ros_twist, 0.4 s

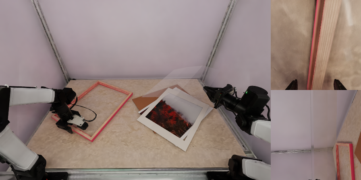R 321 -343 244, 85 53 -4, -4 -1 -100, 2. L 250 346 30, -1 -8 -100, -94 35 -2, 49. Camera -174 3 649, 77 0 -64, 0 -100 -1

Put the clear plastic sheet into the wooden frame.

right_twist: {linear: {x: 0.000, y: 0.000, z: -0.002}, angular: {x: -0.01, y: 0.00, z: 0.00}}
right_gripper: {position: 0.000}
left_twist: {linear: {x: 0.000, y: 0.015, z: 0.156}, angular: {x: -0.60, y: -0.09, z: 1.19}}
left_gripper: {position: 0.069}
